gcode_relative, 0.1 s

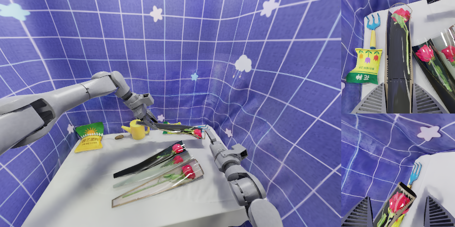R 582 -196 141, 97 4 -24, -21 -37 -91, 96. L 667 118 173, 19 -49 -85, -98 -3 -20, 48. Base. Camera 43 26 619, 86 0 -51, 0 -100 0

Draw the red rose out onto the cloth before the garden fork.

T2 G91 G1 X2.7 Y-3.8 Z1.8 A1.1 B-0.3 C-0.8 S4.4
